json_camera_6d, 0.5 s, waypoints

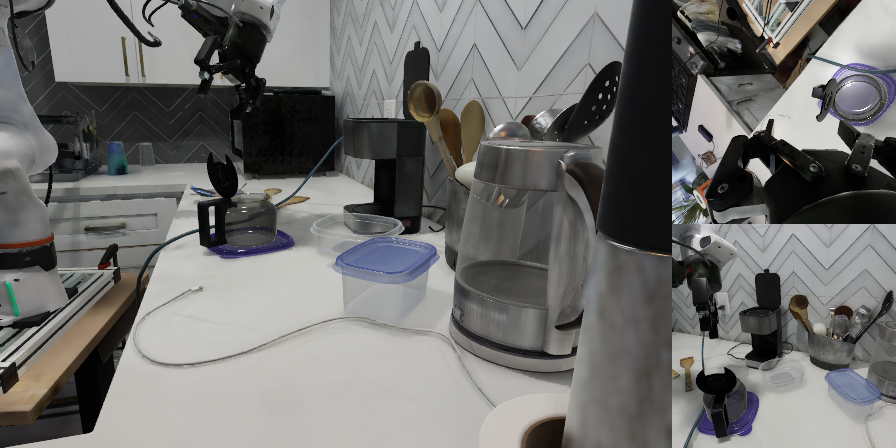R -214 -211 792, -30 94 -17, 49 31 81, 87. Camera 272, 1 -97 -26
{"arm": {"position": [-0.214, -0.211, 0.792], "rotation": [-0.818, -0.155, 0.554, 0.493, 0.307, 0.814], "gripper": 0.087}}

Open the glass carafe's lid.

{"arm": {"position": [-0.212, -0.212, 0.793], "rotation": [-0.818, -0.157, 0.553, 0.491, 0.308, 0.815], "gripper": 0.087}}
